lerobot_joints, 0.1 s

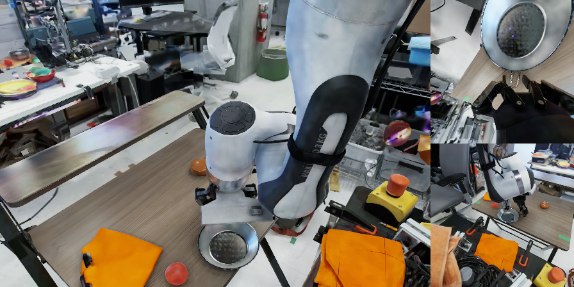R joints 23 43 -22 -124 -34 176 86, 575 6 26, 23 -25 -94, 71 71 -2, 50. Camera 271 405 562, 53 -63 -56, -77 -64 0
{"j1.pos": 23.3, "j2.pos": 42.7, "j3.pos": -21.8, "j4.pos": -124.1, "j5.pos": -33.5, "j6.pos": 175.5, "j7.pos": 86.4, "grip.pos": 57}

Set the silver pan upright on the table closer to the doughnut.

{"j1.pos": 22.7, "j2.pos": 42.9, "j3.pos": -21.5, "j4.pos": -124.1, "j5.pos": -33.3, "j6.pos": 176.7, "j7.pos": 86.5, "grip.pos": 57}
